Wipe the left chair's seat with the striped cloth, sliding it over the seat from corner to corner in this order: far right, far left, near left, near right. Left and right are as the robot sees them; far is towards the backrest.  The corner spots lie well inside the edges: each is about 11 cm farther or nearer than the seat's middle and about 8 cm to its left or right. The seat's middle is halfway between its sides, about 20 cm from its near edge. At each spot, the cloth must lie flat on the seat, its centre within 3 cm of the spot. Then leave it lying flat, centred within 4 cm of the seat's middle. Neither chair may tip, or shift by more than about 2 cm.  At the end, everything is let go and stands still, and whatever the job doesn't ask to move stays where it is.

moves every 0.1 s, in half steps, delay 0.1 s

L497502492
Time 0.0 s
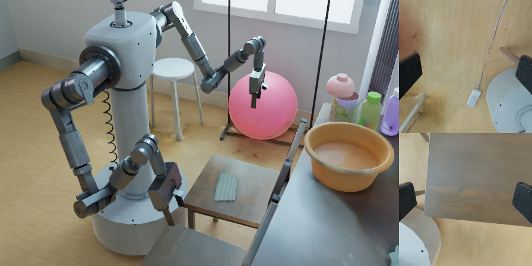C534 R480790541526596492469501405094e413774547 L571783733502600500468500405094e521757756

R500502506 L495504485499502496500
R501502508 L487508471495504493500
R500502506 L481512458493506492500
R499502504 L475514441492508490500
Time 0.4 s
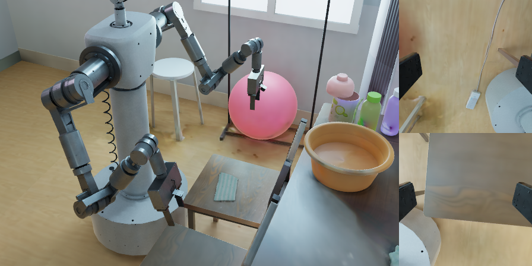C534 R480790541526596492469501405094e413774547 L569783729504600498466499406094e518759754

R499502504 L468518429491508486500
L461520414490510484500
L456524405490512483500
L452524396487514481500
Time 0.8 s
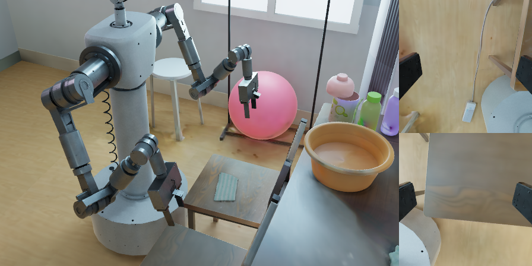C534 R480790541526596492469501405094e413774547 L562787713515598491459498409094e508766749

L446528390485516482500
L446528383484516480500
L444528378484516480500
L442526378484514478500
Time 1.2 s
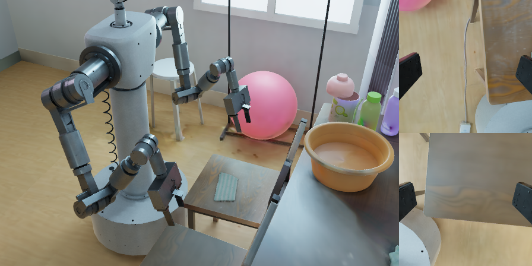C534 R480790541526596492469501405094e413774547 L552792688528594478447496415094e490774740

L442528378484516478500
L443528382486516479500e465520532
L445526388487516481500e480514533
L450524395487516481500
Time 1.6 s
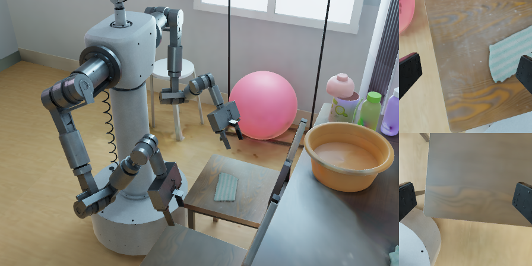C534 R480790541526596492469501405094e413774547 L540798662539585465437497422094e475778740

L453522404488512483500
L459518415488512485500
L462514424489510487500
L469512437492508488500
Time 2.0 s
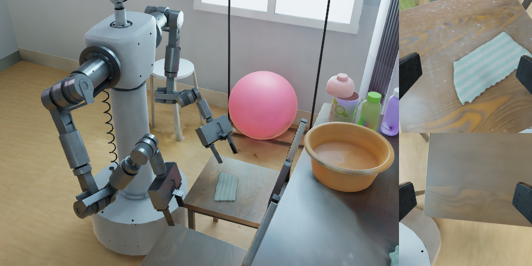C534 R480790541526596492469501405094e413774547 L532803642545576454429499429094e469780742

L473510448493508492500
L482506466494506496500
L488502479
L494500489e481500494
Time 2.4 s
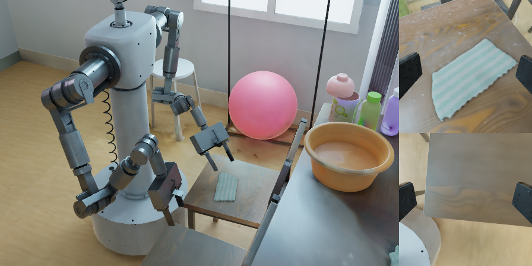C534 R480790541526596492469501405094e413774547 L528805633547572449426501433094e466780741

L497498497e482502498
hold
hold
hold
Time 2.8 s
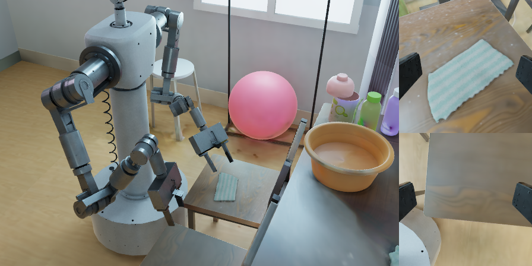C534 R480790541526596492469501405094e413774547 L527805632547572449426500433094e464780740

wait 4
L501508497499500498460
L503514497499500498460
L506528494500500500473
L510542492500500500489
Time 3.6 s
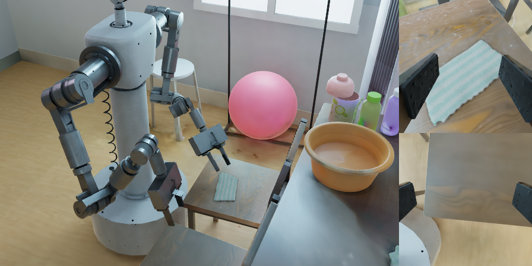C534 R480790541526596492469501405094e413774547 L527807631547571448426500433056e464780740

L514552491500500500495
L515558488e496500499
L511560490e495500498
L512560492
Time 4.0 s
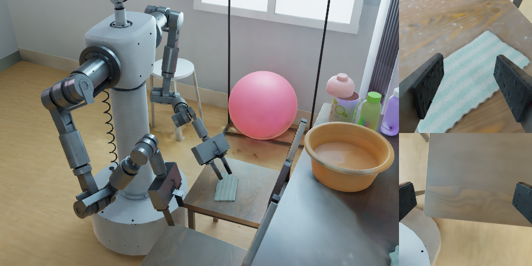C534 R480790541526596492469501405094e413774547 L530819629547571448426501433049e464781741

L509550490500498500500
L507544495
L503532497
L502522499
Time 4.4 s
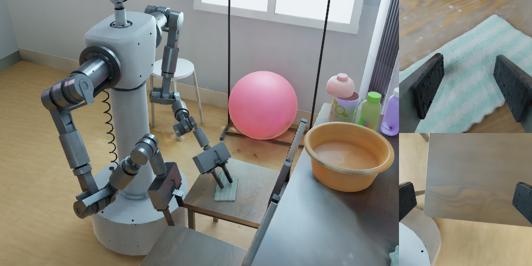C534 R480790541526596492469501405094e413774547 L531829627548571448426500432049e464780741

L500512500
L500506500
Le510500505
Le510500505
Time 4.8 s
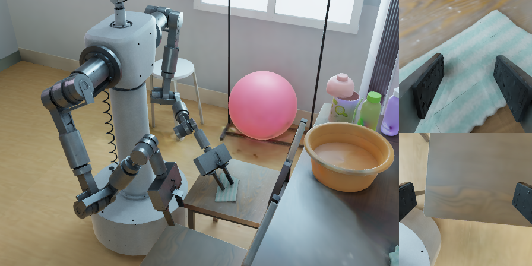C534 R480790541526596492469501405094e413774547 L532830626549570447426500432049e464780741

hold
L499502503
hold
L499504503
L498504501
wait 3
L510498492
L520496484500502500500
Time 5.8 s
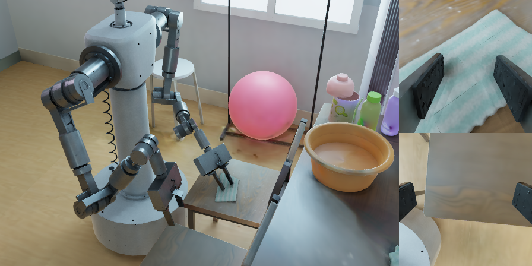C534 R480790541526596492469501405094e413774547 L533830626548570447426500432048e466780741

L533498473500506500500
L542500464500508500500
L551500458500510500500
L555498453500510500500
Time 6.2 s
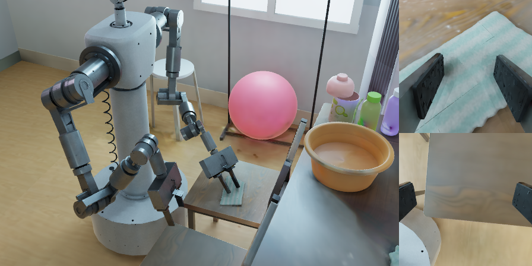C534 R480790541526596492469501405094e413774547 L540829619546570445423500436048e475777736

L561496451500510500500
L562498448500512500500e585458463
L561496451500512500500e582454462
L558494454500512500500
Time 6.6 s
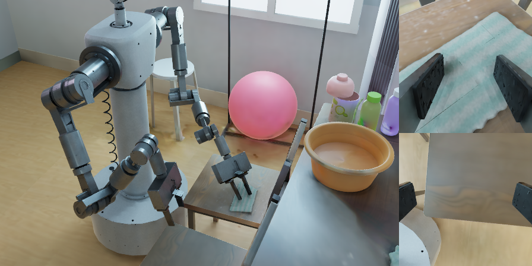C534 R480790541526596492469501405094e413774547 L552829608541570441418500443048e490770728

L549498459500510500500
L543496466500508500500
L532500482
L527506497
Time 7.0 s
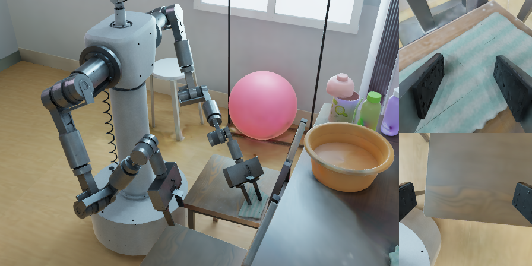C534 R480790541526596492469501405094e413774547 L562829600536570439414500449048e501761721

L521506522
L516504545
L520506561
L524506568
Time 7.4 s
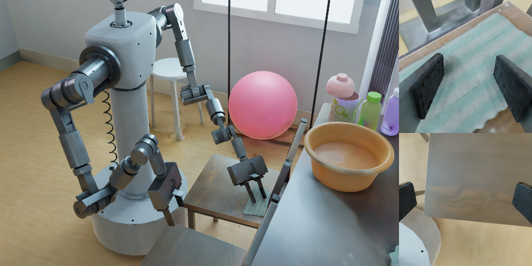C534 R480790541526596492469501405094e413774547 L566829605536570438414500449048e505761726

L529506575
L530506578
L529506581
L528506579
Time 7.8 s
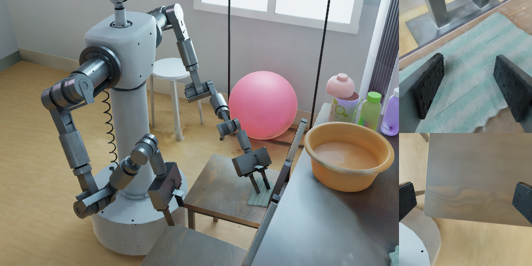C534 R480790541526596492469501405094e413774547 L573829621536570438414499449048e509764740

L526506572e498512554
L522506562e493512547
L516506550
L510504541
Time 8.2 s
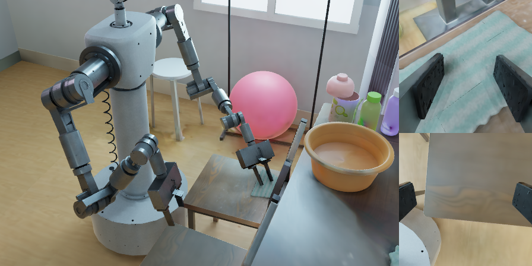C534 R480790541526596492469501405094e413774547 L577830633536570438414500449048e510766751

L490504531
L469504522
L450506522
L439506526
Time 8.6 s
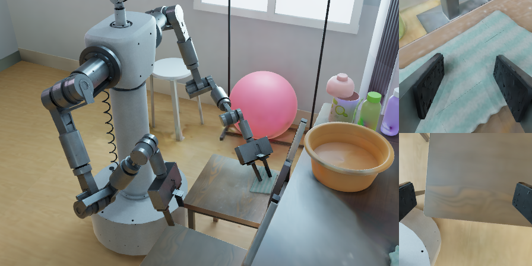C534 R480790541526596492469501405094e413774547 L576830640537570438414500449048e509768758

L428506530e433536532
L421506535e425538533
L415508535
L412508538
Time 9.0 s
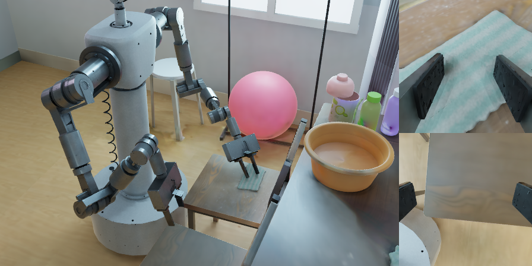C534 R480790541526596492469501405094e413774547 L562829645537570438414500449048e496775765

L412506538
L412508538
L418508533
L424508531e420514524
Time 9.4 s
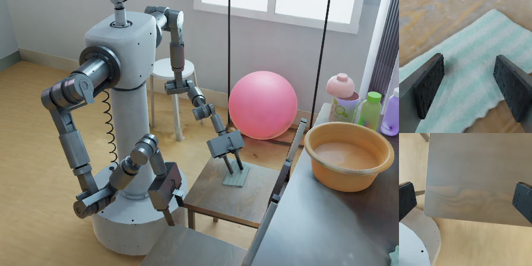C534 R480790541526596492469501405094e413774547 L542829654537569438414500449048e479780774

L435506527e426510520
L443508525
L456502514
L465498502
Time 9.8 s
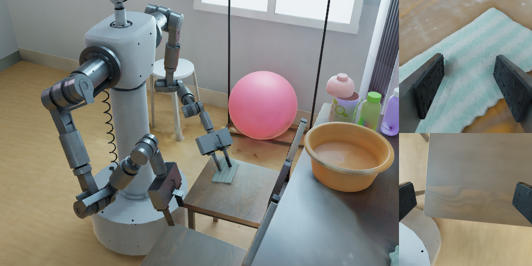C534 R480790541526596492469501405094e413774547 L530830659537569438414500448048e466782777

L476498479
L481500460
L478500444
L475500435e463506431
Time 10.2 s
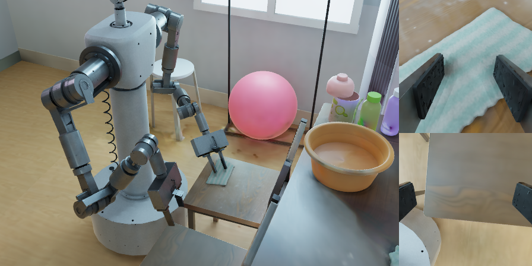C534 R480790541526596492469501405094e413774547 L525830655537570439414500449048e462783774

L471500430e457502422
L467500425
L469500424
L469500426
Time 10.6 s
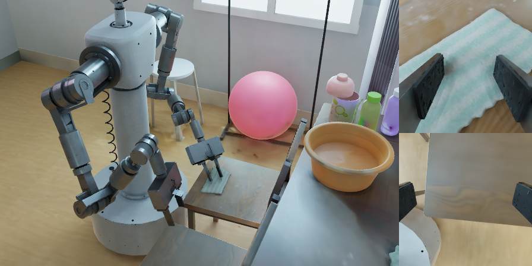C534 R480790541526596492469501405094e413774547 L519829638537570439414500449048e455783757

L473500435
L477500440
L483500453
L487498464
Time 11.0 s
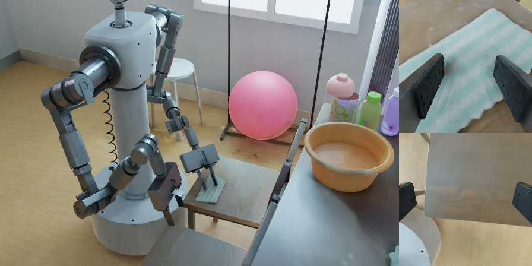C534 R480790541526596492469501405094e413774547 L513829624536570439414500449048e452782745

L508502487e525500493
L529502503e543502508
L549502512
L559502517
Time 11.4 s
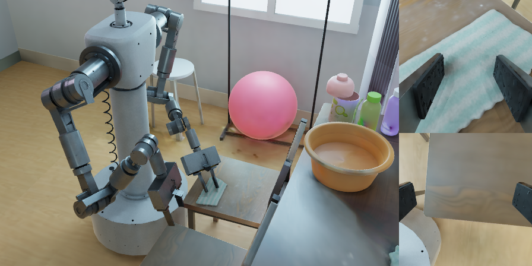C534 R480790541526596492469501405094e413774547 L515829621536570438414500449048e457781742

L566500519
L571500521
L574502523
L573502521
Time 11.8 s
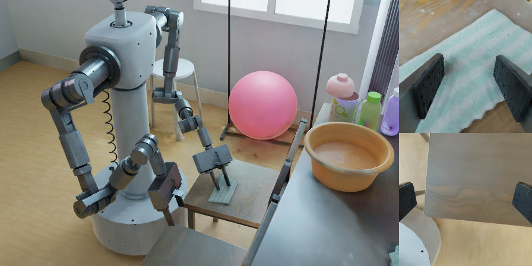C534 R480790541526596492469501405094e413774547 L530829624536570438414499449048e468781745

L566500519e564490518
L561500516e559490517
L548502515
L536502513
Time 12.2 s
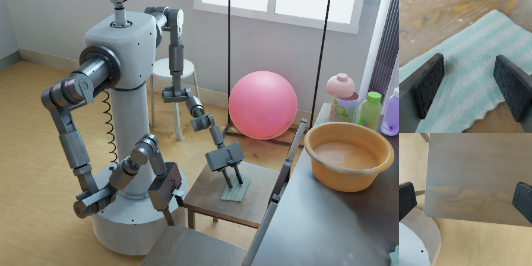C534 R480790541526596492469501405094e413774547 L543829628536570438414499449048e480779748

L517502507
L503504503
L501504502
hold
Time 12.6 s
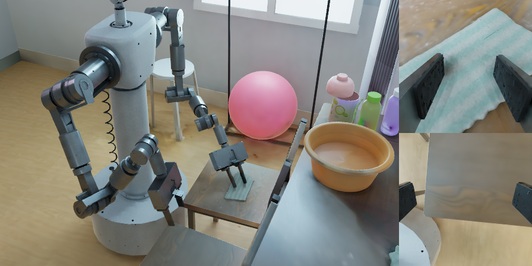C534 R480790541526596492469501405094e413774547 L546830629536570438414500449048e483778749

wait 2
L498492501
L499484503
L499466504
L499450504
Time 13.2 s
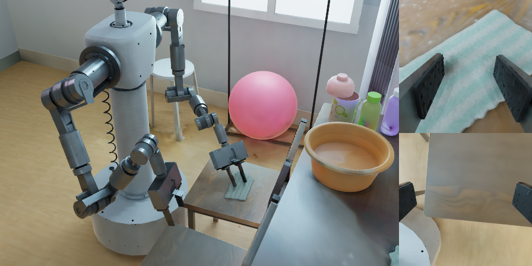C534 R480790541526596492469501405094e413774547 L546828630536571440414500448048e483778749

L494436508499502498540
L489428517499502498540
L487426524500500500527
L486426526500500500506
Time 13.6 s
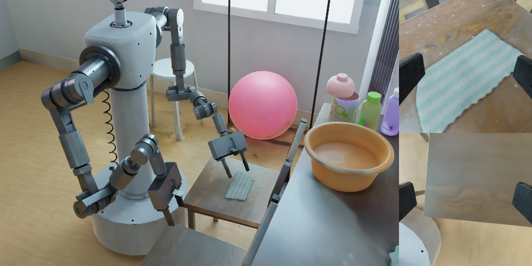C534 R480790541526596492469501405094e413774547 L544814633536571439414500449090e484778751

L487434522e492502496
L488444519e490502491
L490460514
L494476508
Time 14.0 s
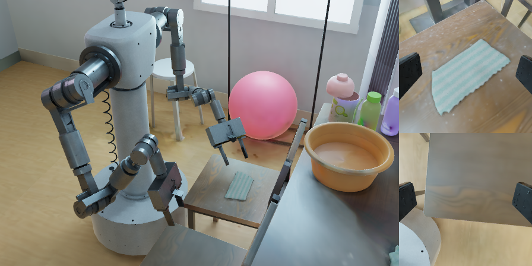C534 R480790541526596492469501405094e413774547 L542801638536571439414500449094e484778751

L498488505
hold
hold
hold
